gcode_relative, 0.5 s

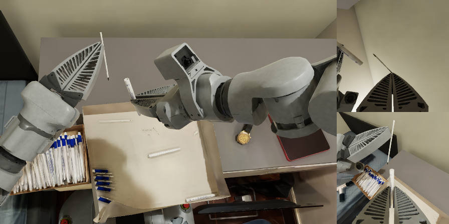R 610 -30 322, 36 47 -80, 66 -74 -14, 8. L 686 45 408, 70 -67 27, 68 73 5, 0. Camera 372 27 881, 34 -19 -92, -14 -98 15

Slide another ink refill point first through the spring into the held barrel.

T1 G91 G1 X0.0 Y0.0 Z0.0 A0.0 B0.0 C0.0 S4.7
T2 G91 G1 X-12.4 Y-13.2 Z31.3 A-6.5 B-4.1 C3.6 S0.6
